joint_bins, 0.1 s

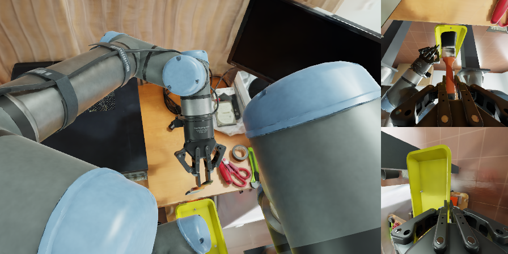R joints 1 -112 -143 -42 90 269, 129 -83 -2, 1 -46 -89, -2 89 -46, 6. L joints -123 -122 -86 -108 66 -28, 259 -143 203, -78 1 -63, 5 -100 -7, 22. Camera 72 6 851, 46 -20 -86, -21 -97 11

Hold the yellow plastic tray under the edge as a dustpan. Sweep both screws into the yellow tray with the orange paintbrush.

124 137 131 116 126 122 1 134 126 138 118 128 128 0
